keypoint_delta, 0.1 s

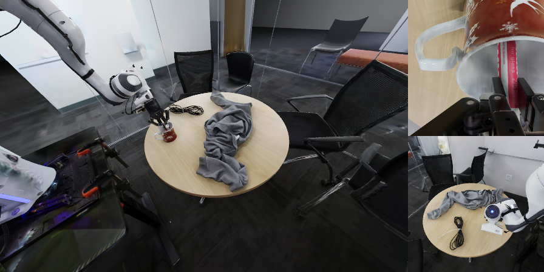R -272 492 565, 37 86 -35, 66 3 75, 18. Camera 589, -7 72 69, 100 10 0

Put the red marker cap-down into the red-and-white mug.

R500503499511501515489500489
